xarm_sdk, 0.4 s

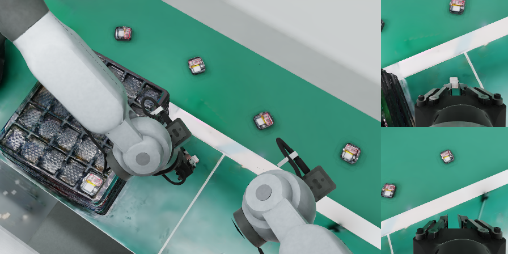R 407 -316 110, 34 -13 -93, -37 -93 0, 22. L 377 -84 31, 33 -14 -93, -37 -93 0, 15. Camera 165 -222 973, 28 18 -94, 55 -84 0
right.set_servo_cartesian([406.8, -316.2, 109.9, -179.9, -21.3, -21.8])
right.set_gripper_position(209)
left.set_servo_cartesian([376.6, -84.2, 30.7, 179.7, -21.0, -21.5])
left.set_gripper_position(138)

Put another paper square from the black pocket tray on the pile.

right.set_servo_cartesian([406.8, -316.4, 109.9, -179.9, -21.3, -21.8])
right.set_gripper_position(220)
left.set_servo_cartesian([384.1, -85.6, 21.3, 179.9, -21.0, -21.4])
left.set_gripper_position(127)
